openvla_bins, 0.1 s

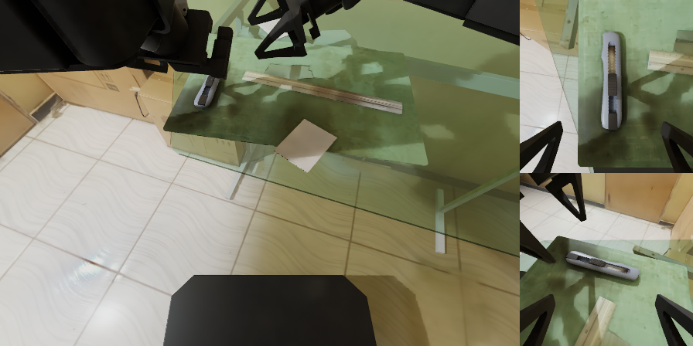R -2 -240 399, -86 35 38, -14 -86 49, 99. L -107 -167 371, 9 4 100, 98 15 -9, 99. Base. Camera 312, 0 -50 -87

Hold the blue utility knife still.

128 128 128 128 128 128 253 128 128 128 128 128 128 253 129 128 128
